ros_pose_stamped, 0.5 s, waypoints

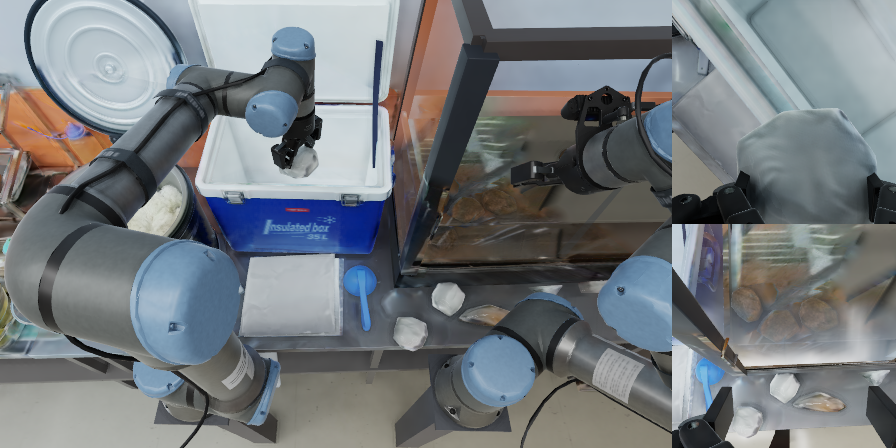R 262 -360 610, 48 2 -87, 0 -100 -3, 88. L 455 87 436, 1 6 -100, 79 -61 -3, 66. Camera -181 -18 1159, 54 2 -84, 2 -100 -1
right_pose: {position: {x: 0.2618, y: -0.3599, z: 0.6102}, orientation: {x: -0.968, y: 0.003, z: -0.250, w: 0.012}}
right_gripper: {position: 0.0876}
left_pose: {position: {x: 0.4549, y: 0.0874, z: 0.4360}, orientation: {x: -0.897, y: -0.441, z: -0.018, w: 0.025}}
left_gripper: {position: 0.0663}

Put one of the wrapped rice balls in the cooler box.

left_pose: {position: {x: 0.5930, y: 0.1188, z: 0.3714}, orientation: {x: -0.779, y: -0.618, z: -0.068, w: 0.084}}
left_gripper: {position: 0.0659}
